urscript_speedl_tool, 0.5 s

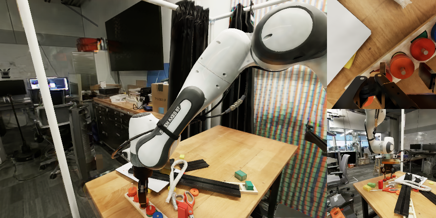R -88 491 519, 0 100 0, 6 0 -100, 50. Camera 530, -1 24 97, 100 3 0

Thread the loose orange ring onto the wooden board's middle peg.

speedl(in_tool([-0.002, -0.001, -0.021, 0.00, 0.00, 0.00]), a=5)
rq_move(85)
